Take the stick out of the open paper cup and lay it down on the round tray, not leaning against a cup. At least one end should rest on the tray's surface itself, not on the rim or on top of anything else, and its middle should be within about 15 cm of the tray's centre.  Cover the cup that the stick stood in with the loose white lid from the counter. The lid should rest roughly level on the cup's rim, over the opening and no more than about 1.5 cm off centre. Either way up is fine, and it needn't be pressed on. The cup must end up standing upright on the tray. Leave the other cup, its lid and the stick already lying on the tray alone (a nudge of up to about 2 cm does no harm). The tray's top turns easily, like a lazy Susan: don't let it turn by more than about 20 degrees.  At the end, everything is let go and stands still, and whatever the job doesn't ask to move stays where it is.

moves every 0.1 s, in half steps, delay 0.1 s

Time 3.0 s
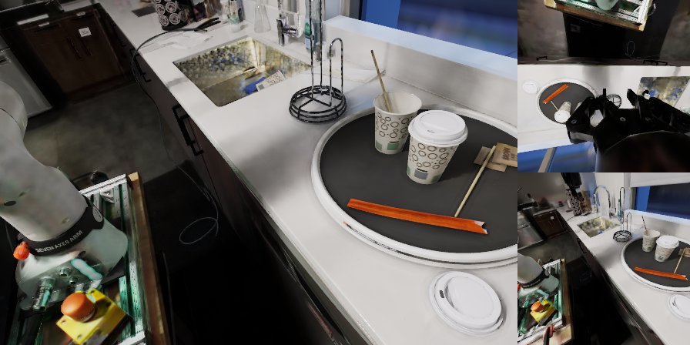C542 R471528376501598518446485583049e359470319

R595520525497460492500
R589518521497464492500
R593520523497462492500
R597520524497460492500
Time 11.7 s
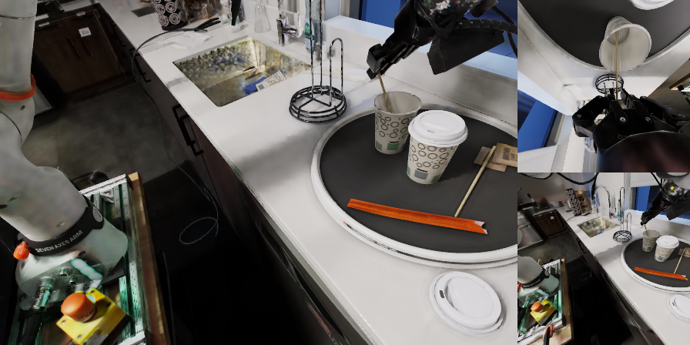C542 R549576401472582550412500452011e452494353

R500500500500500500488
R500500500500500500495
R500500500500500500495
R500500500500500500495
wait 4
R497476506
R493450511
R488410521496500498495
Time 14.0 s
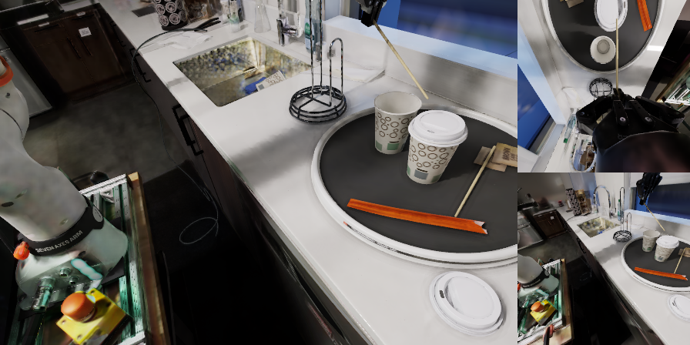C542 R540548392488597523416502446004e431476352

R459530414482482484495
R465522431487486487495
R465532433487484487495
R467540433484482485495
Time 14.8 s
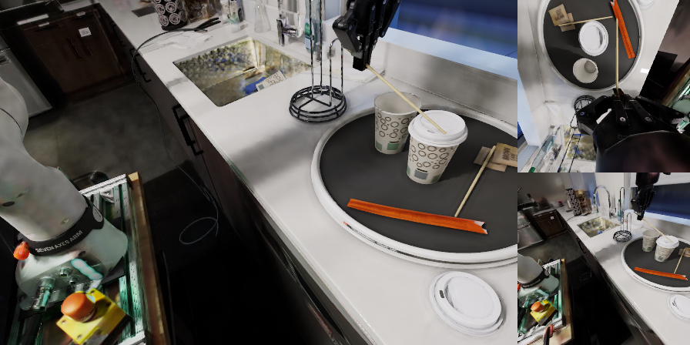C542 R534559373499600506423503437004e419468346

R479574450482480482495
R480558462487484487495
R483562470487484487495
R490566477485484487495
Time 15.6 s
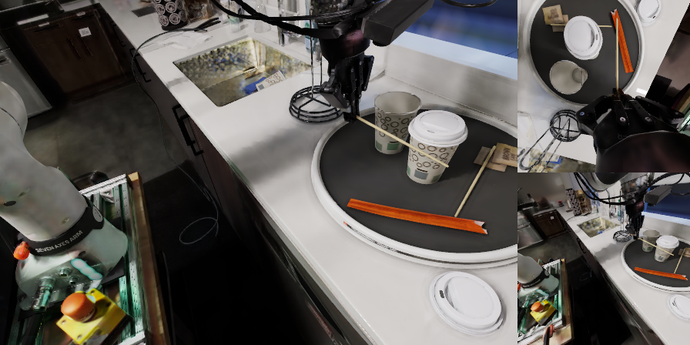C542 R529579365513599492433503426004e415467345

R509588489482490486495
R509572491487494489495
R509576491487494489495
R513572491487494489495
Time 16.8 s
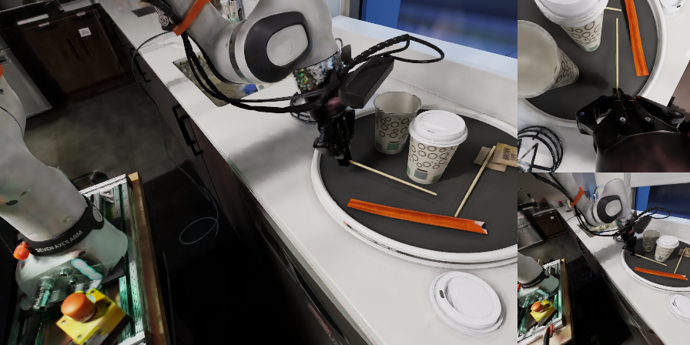C542 R528606366525595483441501419004e425472351

R517522486
R517522484
R517520484
R519514484
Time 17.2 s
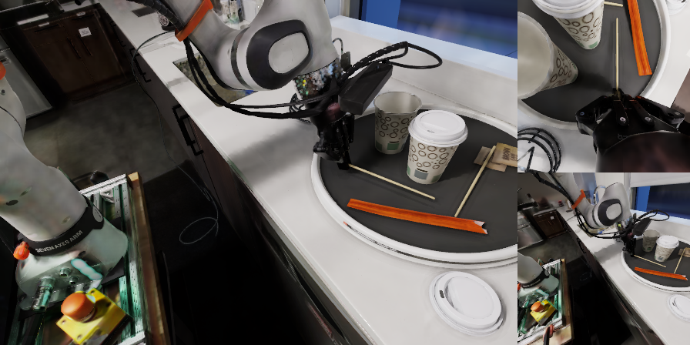C542 R528609366525595483441501419004e427473352

R519510484
R519506486
R519504486
R519502486
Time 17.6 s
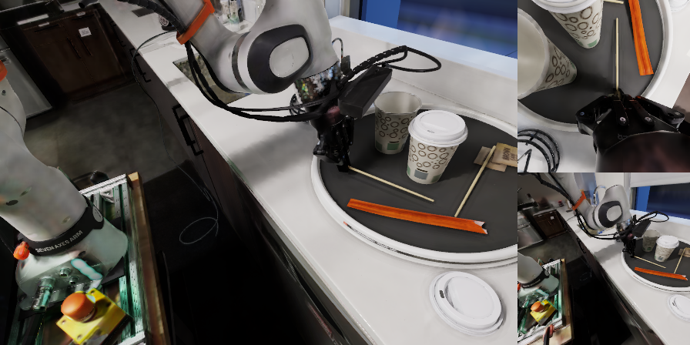C542 R528610366525596483441501419004e428474353

R519502486
R517502488
R515502492
R510502497
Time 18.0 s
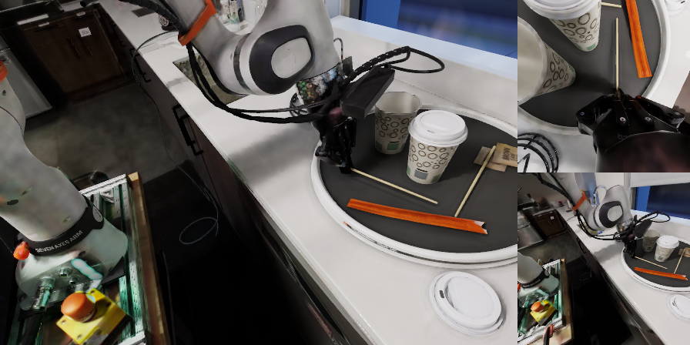C542 R530610364525595482440501420004e428474353

R506502499
hold
hold
hold
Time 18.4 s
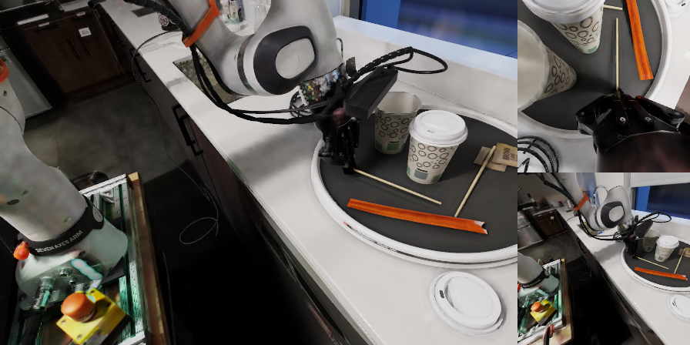C542 R531611364525595481440500420004e429475354

hold
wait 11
R498498500500500502517
R498498500500500502517
R498498500500500502517
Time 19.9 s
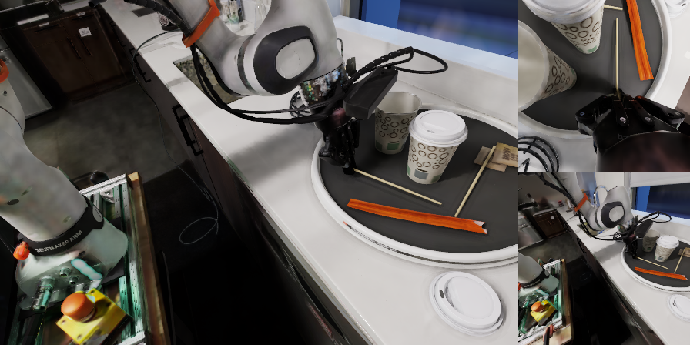C542 R531611364525595481440500420009e429475354

R498498500500500502508
hold
hold
hold
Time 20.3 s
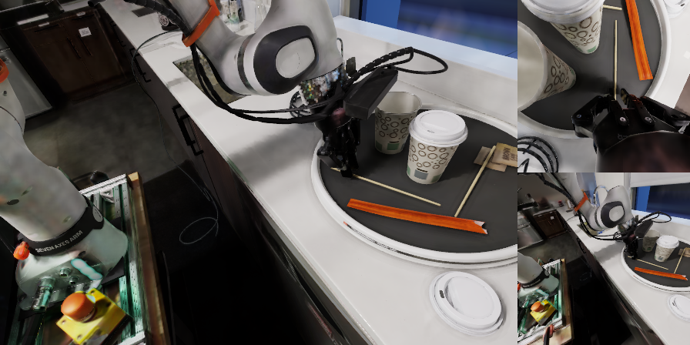C542 R530611364525595481440500420022e429475354

hold
hold
hold
hold
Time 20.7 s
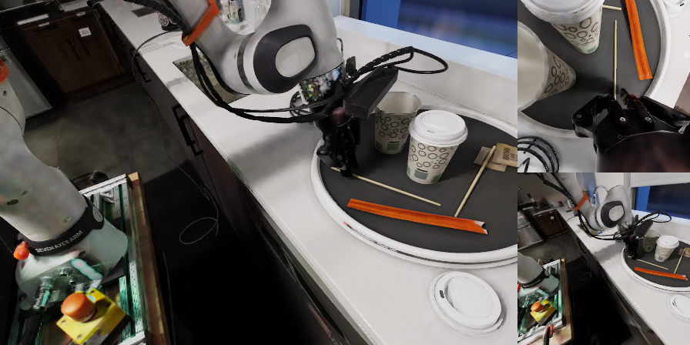C542 R530610364525595481440500420022e429475353

R500476500
R500450500
R505412489504510502500
R508382479508520503500
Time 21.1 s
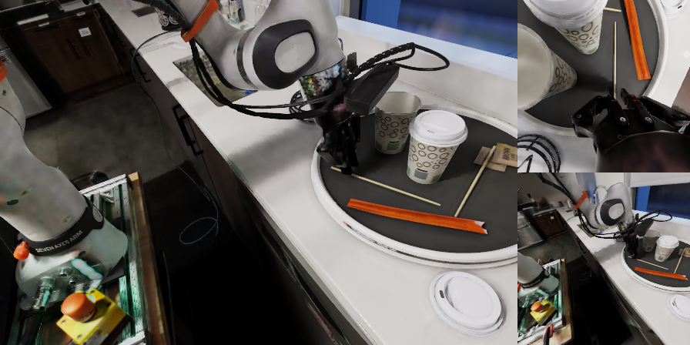C542 R530607364524595481439500420022e427473352

R516392456511526505500
R524414437511526505500
R527444427511526507500
R534478418509524507500
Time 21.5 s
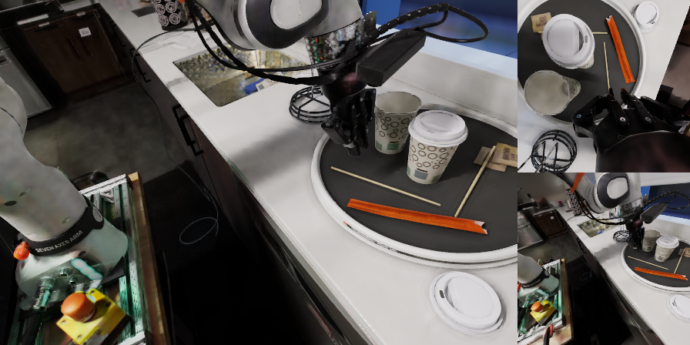C542 R533591358519597484430502429022e421469347

R538500416507522505500
R544512413507520505500
R547522411505520506540
R553524408505520506540
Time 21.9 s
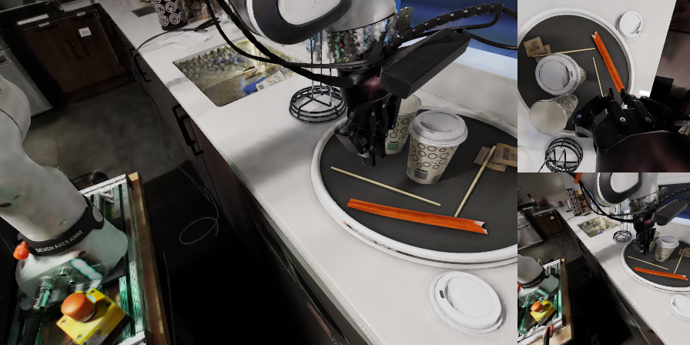C542 R536588345515598487422503437023e422470344

R555526408505518506540
R557526406505518506540
R557526406505518506540
R557524406503520506536
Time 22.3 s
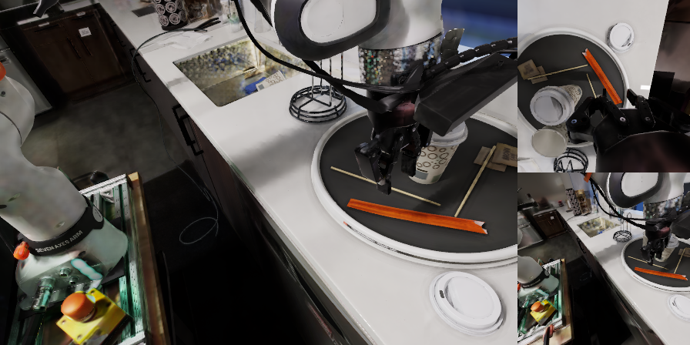C542 R541590332511599490416504445053e428473342

R557524406503520506528
R557526404503520506520
R559526404505520506511
R559532404505520506500
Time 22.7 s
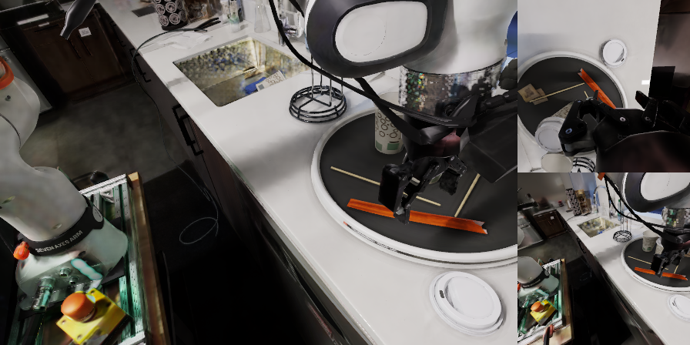C542 R547591319507599493411503454084e435477340

R559536404505520506500
R557540406503520506500
R552562420505522508500
R546578435505522508500
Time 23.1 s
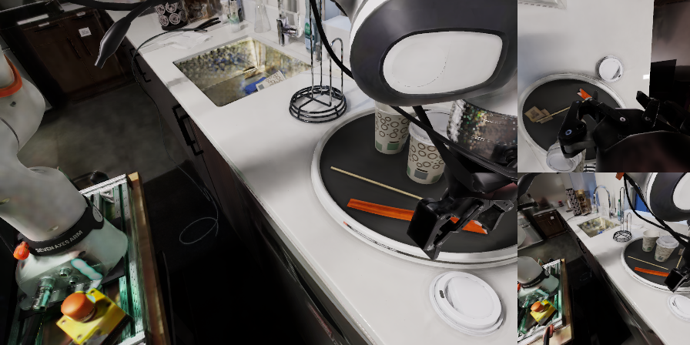C542 R552594305504600497407503464085e442483336

R541588450505522506500
R533572467500516504500
R526566479500512504500
R521556490498510502500
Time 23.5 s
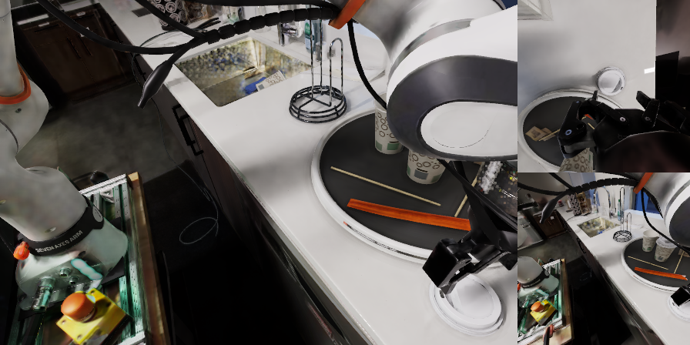C542 R555603299501600500404501472085e450490333

R518552494498510502500
R515548492498510502500
R515544490498510500500
R515536488496510500500
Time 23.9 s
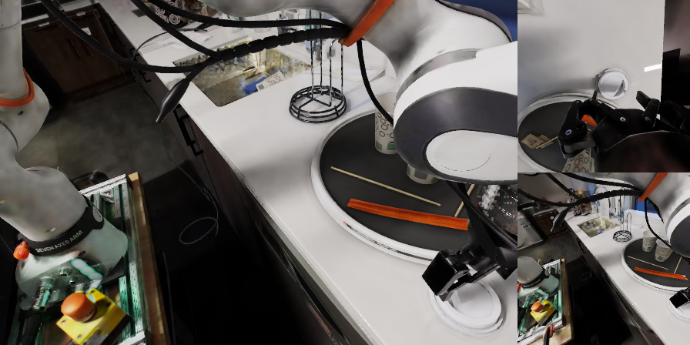C542 R556609299500600502404500474085e453494332

R515532488496508500500
R515532490496508498500
R515534490496508498500
R513538491496508498500
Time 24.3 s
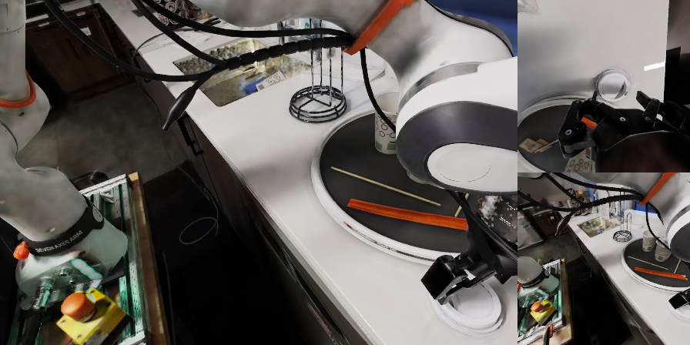C542 R556611299499600502403500474085e454495332

R515536488494506499500
R517530488494506497500
R517524488494506497500
R517520488494506497500
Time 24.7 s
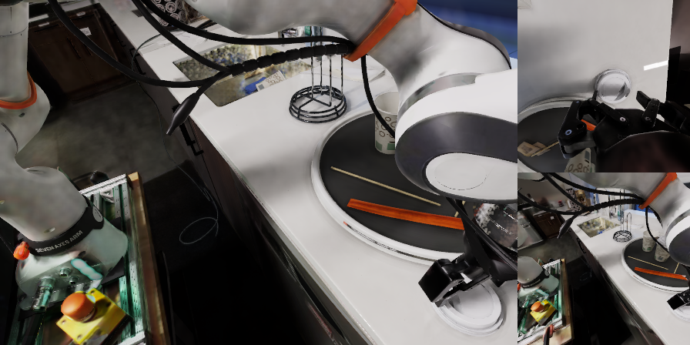C542 R556613299498600502403499474085e454496332

R515518488494506497500
R515518488494506497500
R513518491496506498500
R509514493
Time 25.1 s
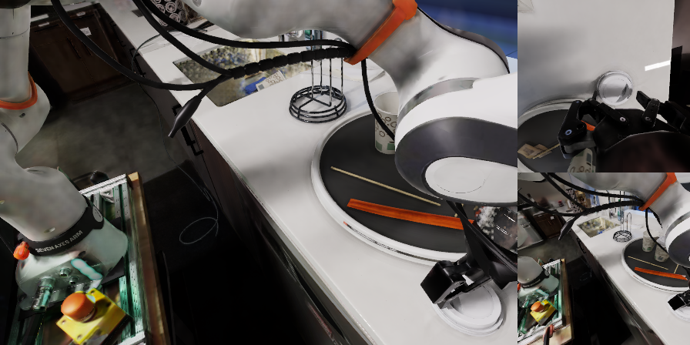C542 R557615298500600501403500476085e455497332

R506506495
R502500496
R500496496
R498496496
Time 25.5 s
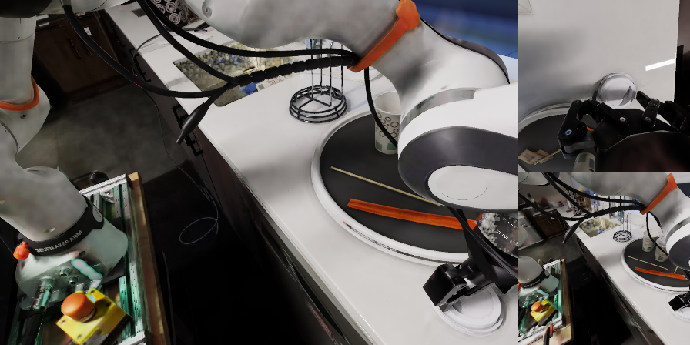C542 R558616298500600501403500478085e456499332

R496496496
R494498499
R494498499
R496498500
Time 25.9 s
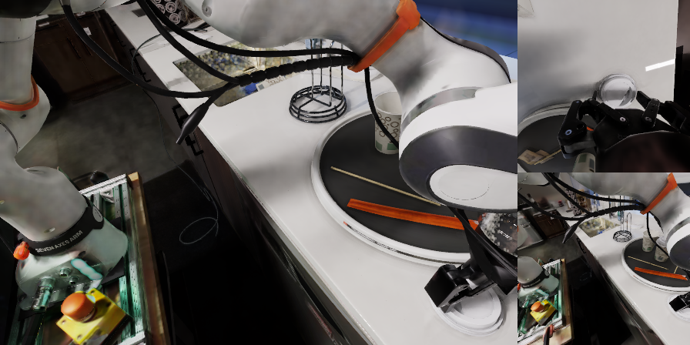C542 R558616297500600500403500477085e456499331

R496498500
R496498500
R496498502
R496498502
R496498502
R496498502
R496498502
R496498502
R496498502
R496498502
R494512501
R492526501
R494524501
R498520500
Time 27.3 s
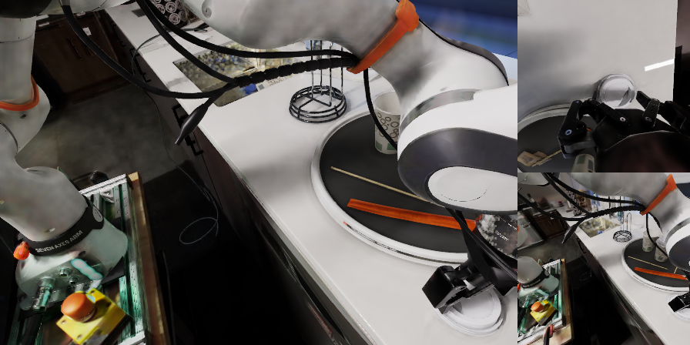C542 R557617297499600500403499478085e456499331

R504514502
R508512501
R508512501
R508512499
R508510499500500496460
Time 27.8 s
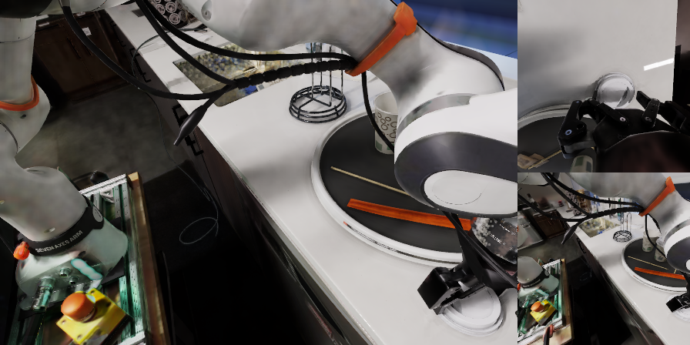C542 R556618298498600500403498478085e456499331

R508510499500500496460
R506506499500500498460
R500510498500500500460
R500510498500500500460
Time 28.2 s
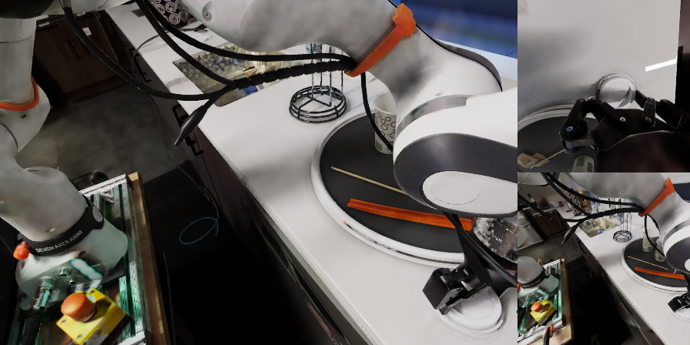C542 R557618298500600500403500477076e456499332

R500510498500500500460
R500510498
R500510498
R500510498
R500510498
R497484490
R496460482
R493414475
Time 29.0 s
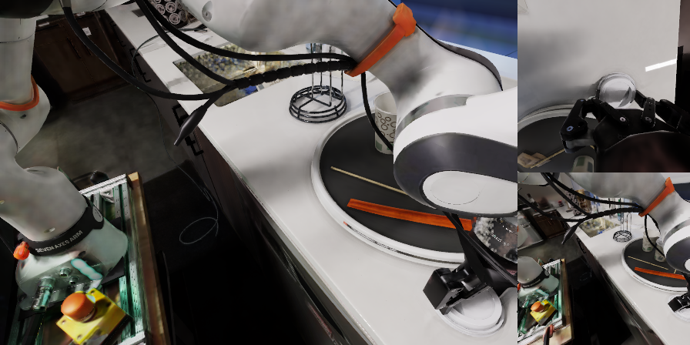C542 R557618297500600500403500478075e455498331

R493370469
R488340499
R485328530
R480334564
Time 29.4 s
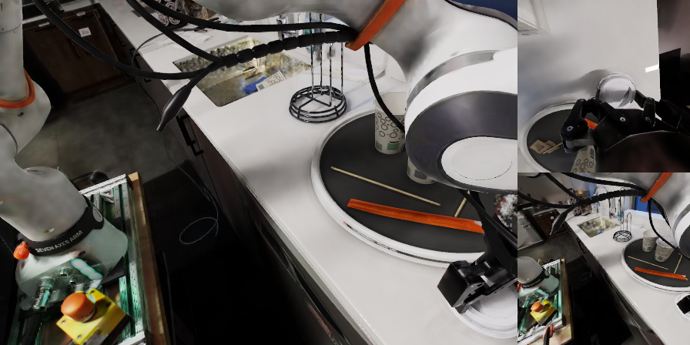C542 R558604294502600500403501478075e452493331

R479346589
R475366611
R472384621
R468412618
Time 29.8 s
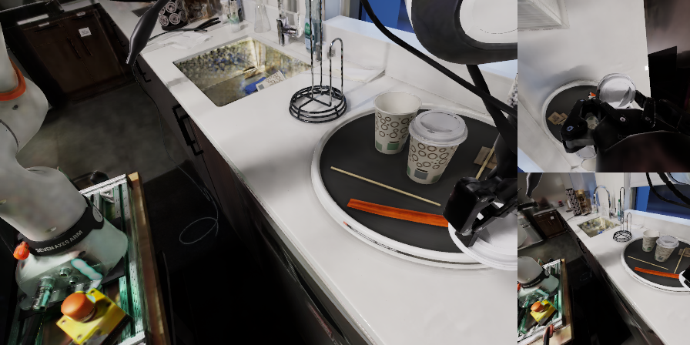C542 R558582306502600500403502477075e444484334

R465436608
R463452596
R466466566
R466472566
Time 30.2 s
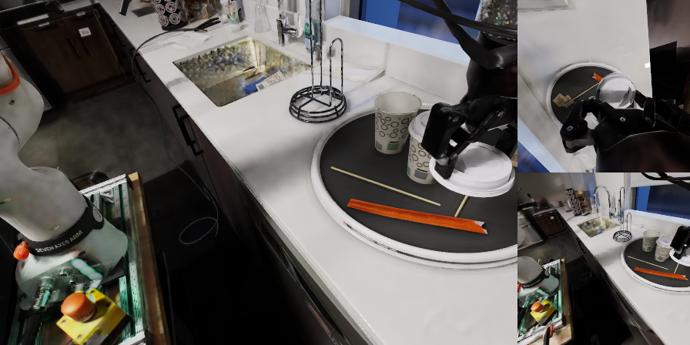C542 R557573323502600500403502477075e439480339

R465476572
R464476584
R467476572
R467478574
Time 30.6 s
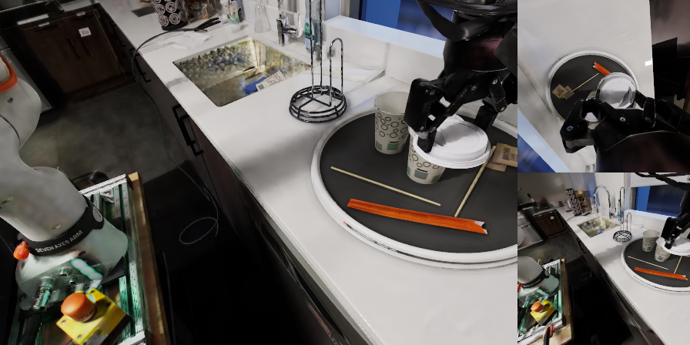C542 R555571334502600500403502477075e437478341

R467482576
R466484584
R469484567
R469486569
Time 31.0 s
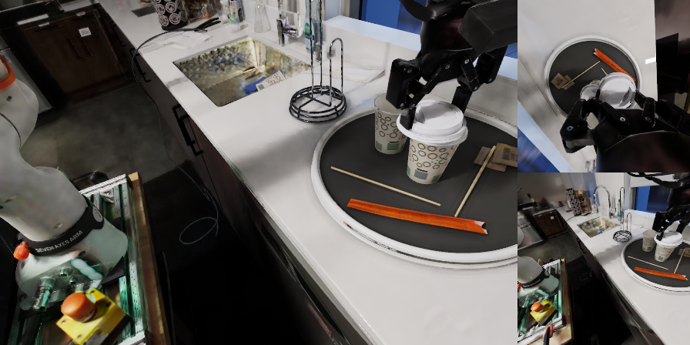C542 R553571347501600500403501477075e435477344

R469486571
R468486582
R472486565
R473486569
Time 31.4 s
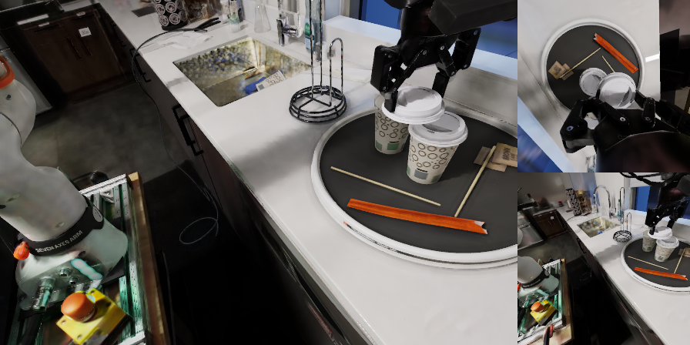C542 R551571359501600501403501477075e434477347

R473486567
R473486567
R476486557
R479486546
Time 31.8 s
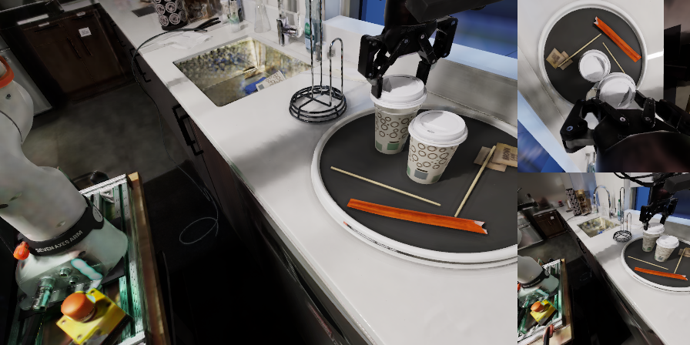C542 R549571370501600501403501477075e433477349

R481486536
R483484528
R484484524
R486484520
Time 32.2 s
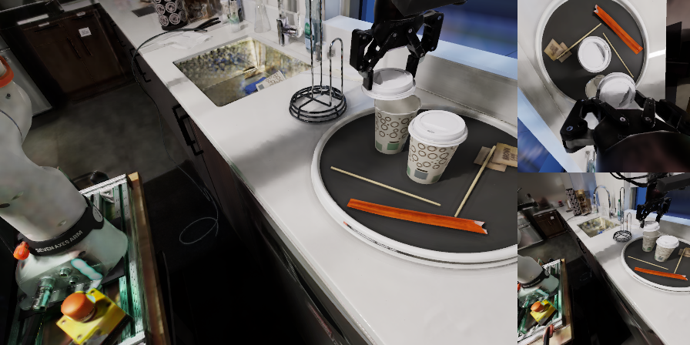C542 R547571377501600501403501477075e433477351

R487484515
R489484515
R489484515
R489484515
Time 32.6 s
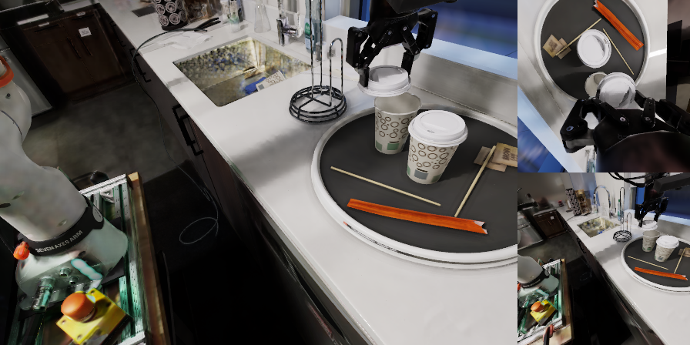C542 R546571380501600501403501477075e433477351

R491484511
R493484507
R494484501
R496484498
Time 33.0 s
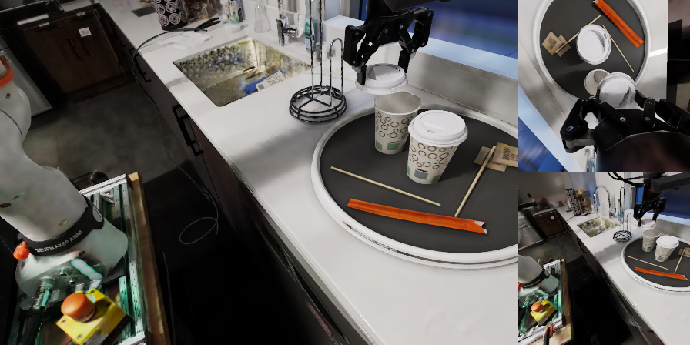C542 R546571382501600501403501477075e432476352

R496486496
R496488496
R496494496
R498498496
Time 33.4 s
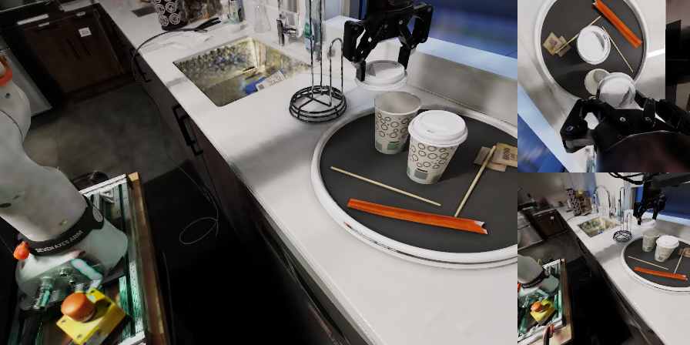C542 R545569382500600500403500477075e432476352

hold
hold
hold
hold
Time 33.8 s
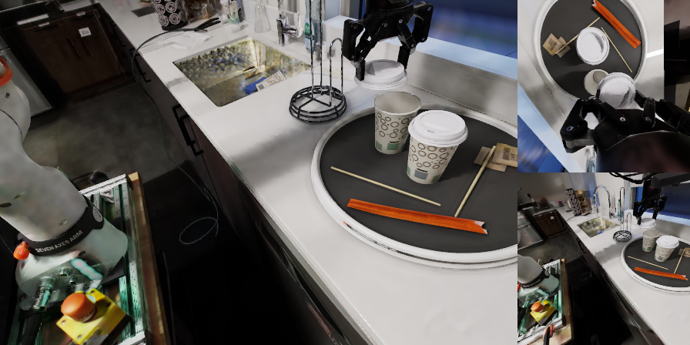C542 R545569381500600500403500477075e432476352

hold
R517514506
R533524509
R552538513
R562548516
R556544515
R550544513
